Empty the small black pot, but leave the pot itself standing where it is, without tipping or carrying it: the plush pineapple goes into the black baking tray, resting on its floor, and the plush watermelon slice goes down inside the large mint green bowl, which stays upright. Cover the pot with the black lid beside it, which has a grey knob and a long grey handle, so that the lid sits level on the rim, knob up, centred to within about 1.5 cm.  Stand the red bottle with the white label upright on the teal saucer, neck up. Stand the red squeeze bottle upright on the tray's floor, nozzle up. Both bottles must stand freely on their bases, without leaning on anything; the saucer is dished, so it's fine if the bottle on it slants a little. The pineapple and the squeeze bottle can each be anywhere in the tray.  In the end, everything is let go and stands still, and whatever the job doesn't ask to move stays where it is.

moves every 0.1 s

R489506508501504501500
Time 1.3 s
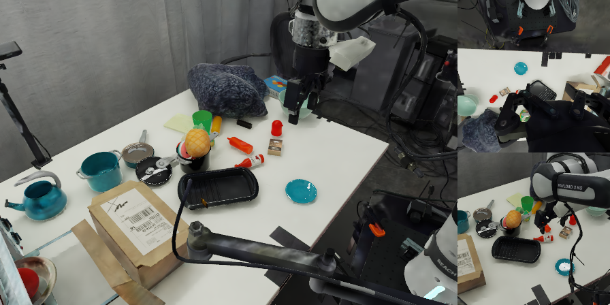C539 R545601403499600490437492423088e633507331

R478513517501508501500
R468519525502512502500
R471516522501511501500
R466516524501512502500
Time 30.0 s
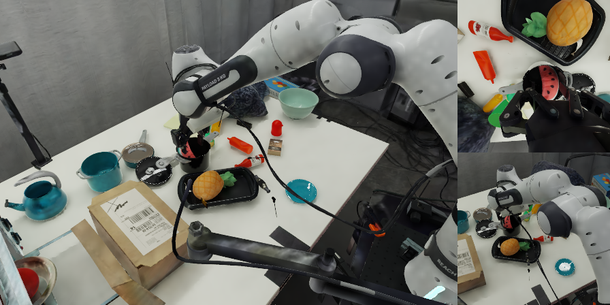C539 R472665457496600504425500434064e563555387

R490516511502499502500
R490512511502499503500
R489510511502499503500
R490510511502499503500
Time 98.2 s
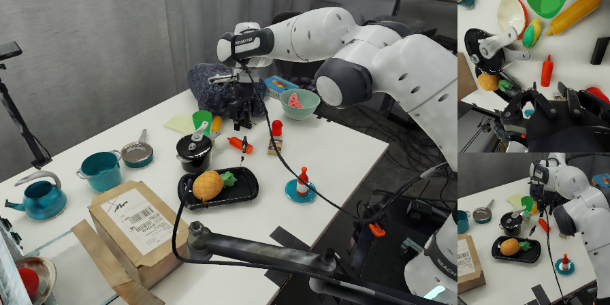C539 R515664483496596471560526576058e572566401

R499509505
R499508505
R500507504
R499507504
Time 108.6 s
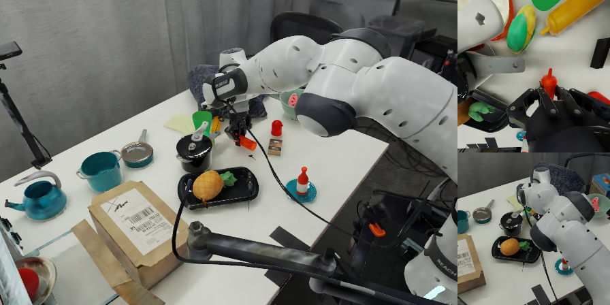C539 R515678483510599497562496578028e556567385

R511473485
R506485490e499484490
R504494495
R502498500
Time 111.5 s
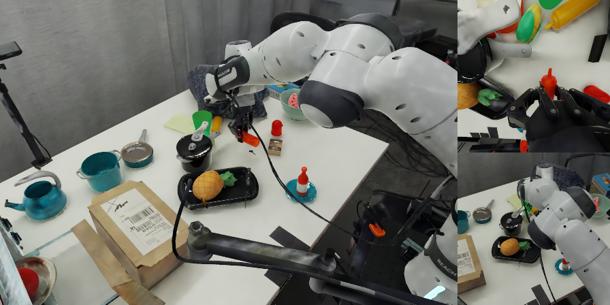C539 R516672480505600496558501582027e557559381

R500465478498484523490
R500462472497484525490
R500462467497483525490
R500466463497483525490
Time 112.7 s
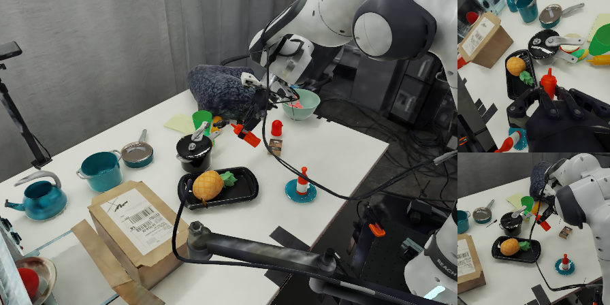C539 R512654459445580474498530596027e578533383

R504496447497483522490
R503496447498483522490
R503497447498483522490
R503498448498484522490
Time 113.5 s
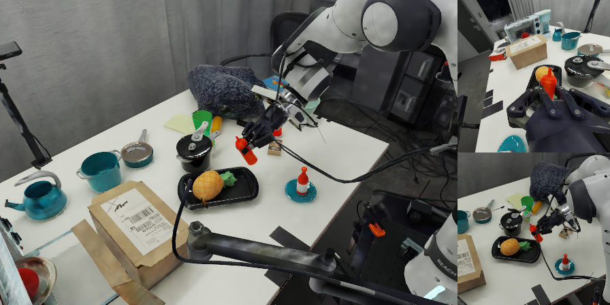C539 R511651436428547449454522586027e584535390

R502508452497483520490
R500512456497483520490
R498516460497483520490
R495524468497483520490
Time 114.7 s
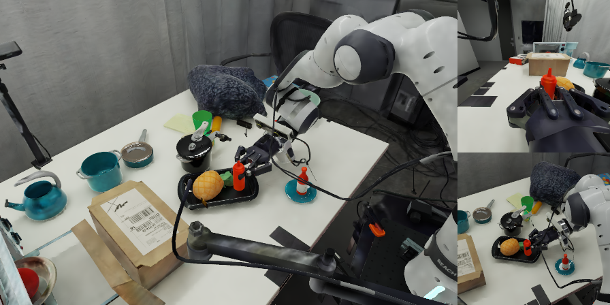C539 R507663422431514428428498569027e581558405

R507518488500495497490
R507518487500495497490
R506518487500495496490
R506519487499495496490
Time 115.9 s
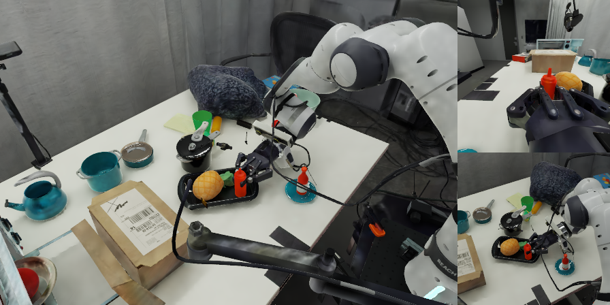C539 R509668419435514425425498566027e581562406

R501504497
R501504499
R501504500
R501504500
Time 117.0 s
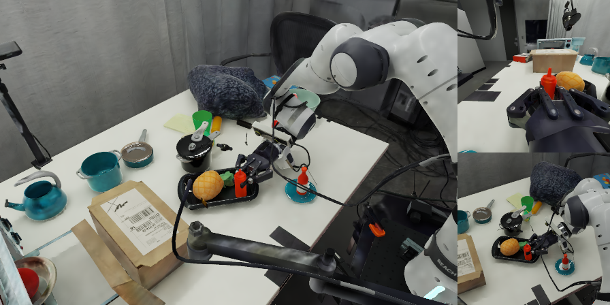C539 R509669419435514425424501565027e581562406

R501503500501501499527
R501503500501501499527
R501503500501501500527
R499497499500500501519
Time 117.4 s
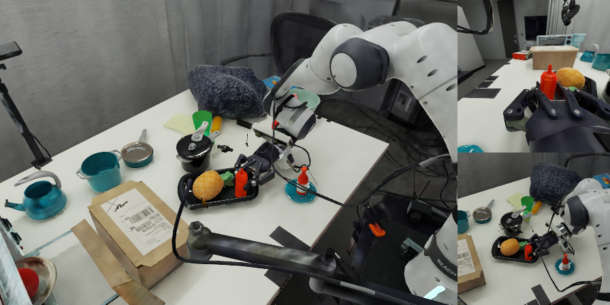C539 R510671419436517426425501566048e581562406

R498493498499500502510
R498492498
R498492498
R498493499
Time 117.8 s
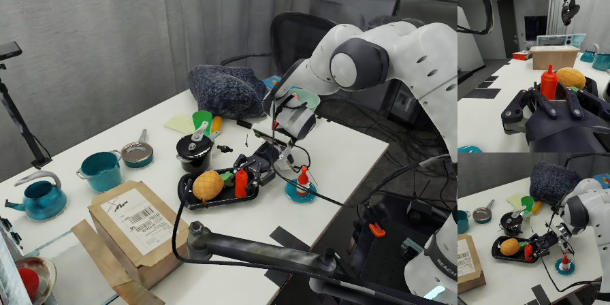C539 R509671419436517425424501565055e581562406

R499493499
R499493500
R499494500
R499496501
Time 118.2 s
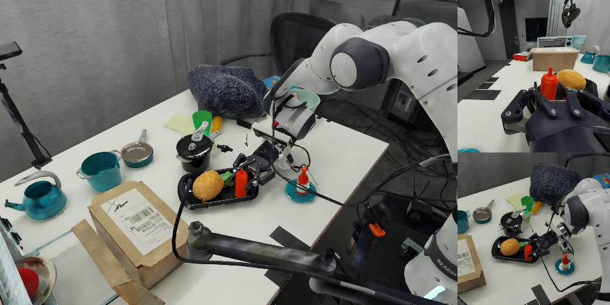C539 R509670419436516425424501565055e581562406

R500498501
hold
hold
hold
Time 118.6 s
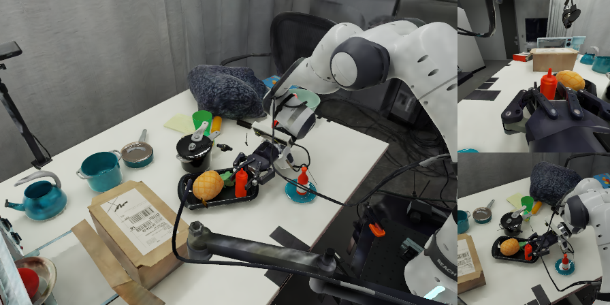C539 R509669419436515425424500565055e581562406

hold
hold
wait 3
R505492506502500499500
R511484513504500497500
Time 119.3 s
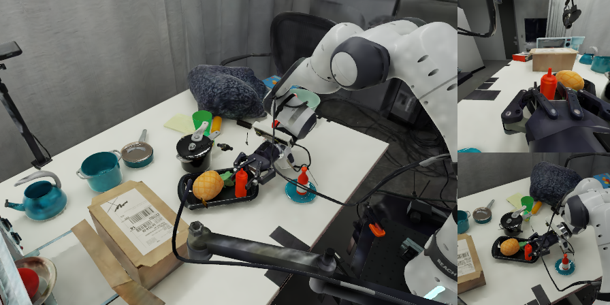C539 R510669420435516426425500566055e581561406

R515474517506500495500
R518467518507499493500
R517453513511498489516
R515442507514498484516
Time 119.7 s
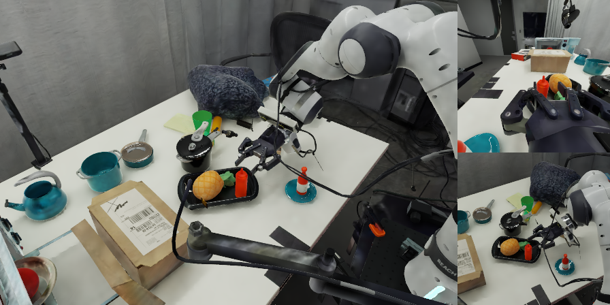C539 R513659427434523428426497567062e583551402

R512434504517498481513
R511430501520499479500
R509450498515499483500
R509473495510500488500
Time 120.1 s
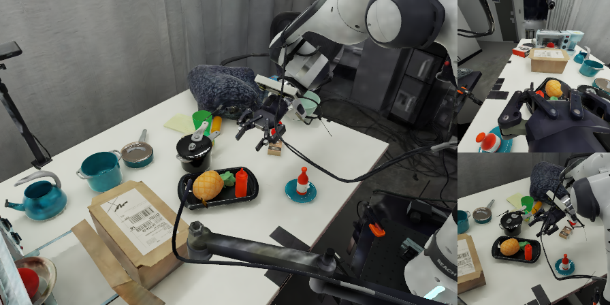C539 R514638429440542432424497565071e586533390

R509496495505501492500
R509513497502500493500
R508517500501500494500
R506515502502499494500
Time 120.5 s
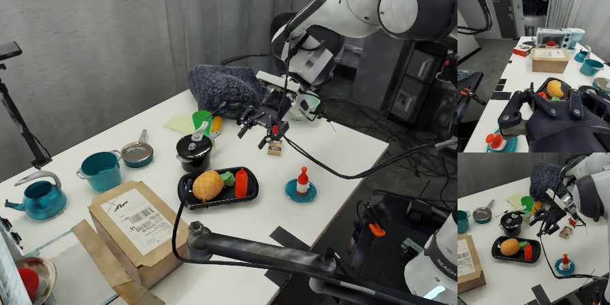C539 R516636427440545434425498566071e588529386

R502510504502499496500
R500506503501499497500
R498502503
R497501502
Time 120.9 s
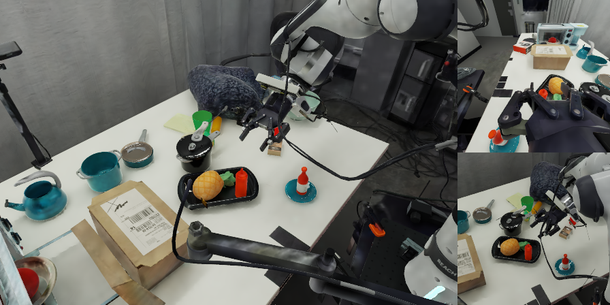C539 R517639427442548434425500566071e588529386

R497500503
R498500503
R499500503
hold
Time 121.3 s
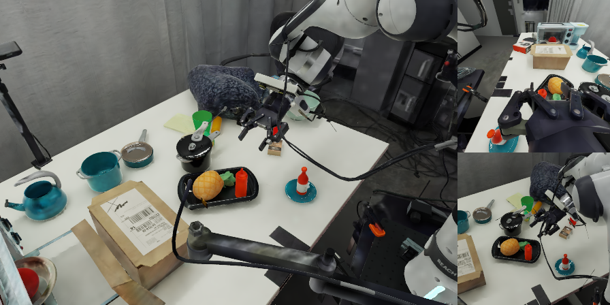C539 R516639428443548434425500566071e588529386

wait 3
R501498499
R501498499
R501498499
R501498499
R501498499
R501498499
R501498499
R500498499
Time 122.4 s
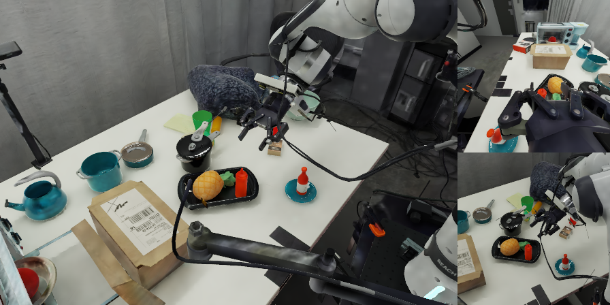C539 R517639428443548434425500566071e588530386

hold
hold
hold
hold
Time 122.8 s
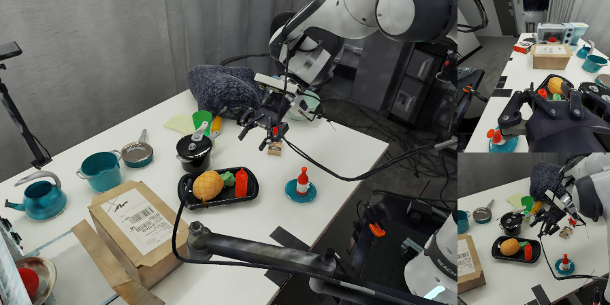C539 R517639428443548434424500565071e588530387

hold
hold
hold
hold
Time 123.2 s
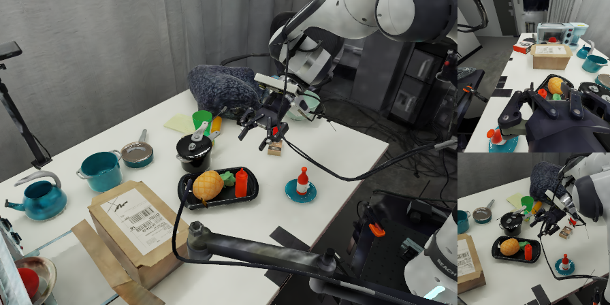C539 R517639428443548434424500565071e588530387

done
